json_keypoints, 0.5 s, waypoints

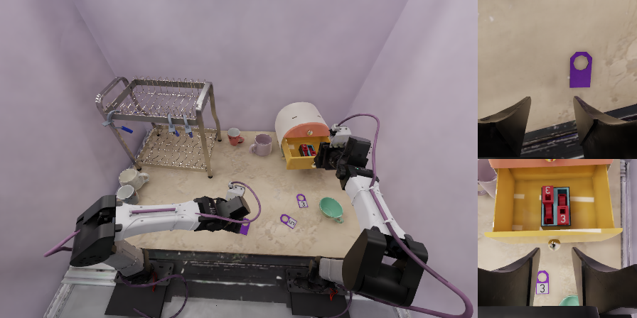R 404 -357 212, 87 9 -49, 9 -100 -2, 45. L 179 7 77, 50 -16 -85, -28 -96 1, 60. Camera -91 -47 801, 63 4 -78, 4 -100 -1
{"right": {"points": [299.6, -367.4, 271.0, 400.8, -324.9, 212.7, 406.4, -389.2, 211.3]}, "left": {"points": [118.9, 26.2, 179.0, 167.4, -31.2, 77.2, 189.8, 45.4, 76.0]}}

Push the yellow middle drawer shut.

{"right": {"points": [259.0, -369.0, 210.8, 372.0, -325.1, 183.5, 378.5, -388.7, 183.1]}, "left": {"points": [88.3, -22.5, 161.6, 133.7, -75.8, 56.4, 156.1, 0.6, 57.5]}}
